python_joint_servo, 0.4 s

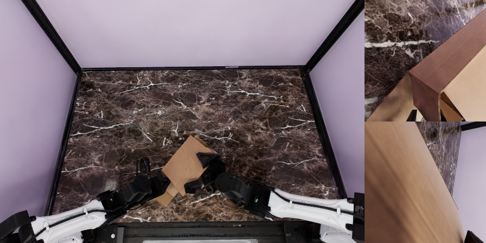R joints 72 96 48 15 24 -63, 230 -6 133, 66 57 -49, 51 14 85, 86. L joints -57 77 21 15 -1 -77, 181 123 64, 42 -64 -65, 16 -65 74, 15. Camera 40 58 908, 42 0 -91, -1 -100 -1
right.servo_j([1.264, 1.672, 0.845, 0.263, 0.415, -1.105])
right.gripper.move(0.086)
left.servo_j([-0.993, 1.338, 0.364, 0.269, -0.010, -1.341])
left.gripper.move(0.015)

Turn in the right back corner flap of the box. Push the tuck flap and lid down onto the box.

right.servo_j([1.308, 1.641, 0.716, 0.483, 0.508, -1.180])
left.servo_j([-0.993, 1.347, 0.364, 0.269, -0.010, -1.341])
